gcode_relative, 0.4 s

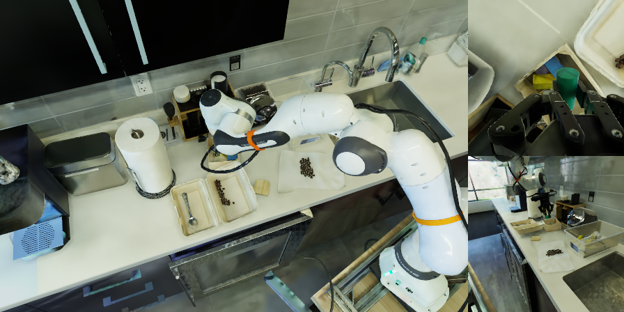R 709 223 123, 5 -19 -98, -34 92 -19, 29. Camera 74 634 1188, 46 -32 -83, -58 -82 0

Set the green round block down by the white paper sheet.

G91 G1 X-23.8 Y-24.5 Z-2.4 A1.7 B-4.5 C-14.8 S0.0
